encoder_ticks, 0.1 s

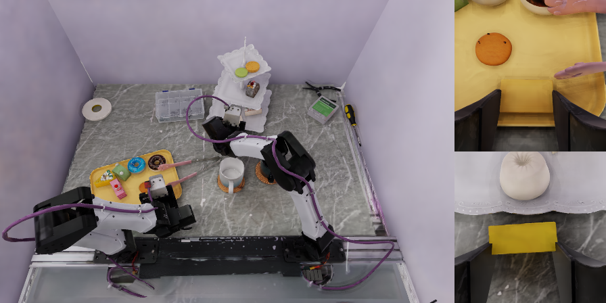R joints 42 127 83 -4 47 37, 453 -41 28, 83 -23 -51, -26 -97 3, 62. L joints -68 75 19 -30 -65 -84, 183 218 22, 85 30 -42, 33 -94 -2, 55. Camera -183 4 944, 52 -3 -86, -1 -100 2
2528,3491,2990,2001,2579,2471,62,1275,2906,2266,1707,1310,1089,55

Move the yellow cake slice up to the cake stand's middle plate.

2556,3437,2966,1946,2594,2505,52,1275,2906,2266,1707,1310,1089,48
